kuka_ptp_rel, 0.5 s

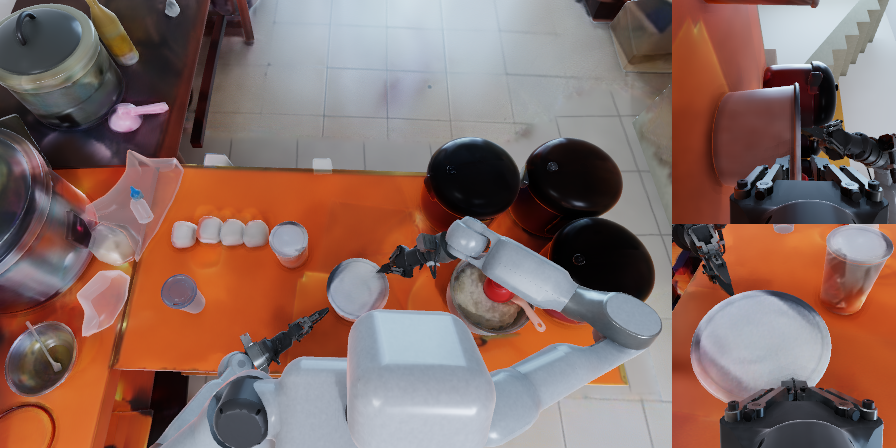R joints 24 26 -70 112 45 -22 -51, 366 -61 125, -7 63 -77, 99 13 1, 0. L joints 112 -42 -26 -119 -101 21 33, 250 89 119, 60 -80 -1, 0 -1 100, 26. Camera 4 50 1290, 40 1 -92, 3 -100 0

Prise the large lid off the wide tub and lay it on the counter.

R: PTP_REL {A1 0.09, A2 0.00, A3 0.06, A4 0.03, A5 0.06, A6 -0.10, A7 -0.07}
L: PTP_REL {A1 -1.62, A2 -0.19, A3 1.37, A4 -0.17, A5 -0.34, A6 -0.40, A7 -1.30}
L: GRIP(25.7)
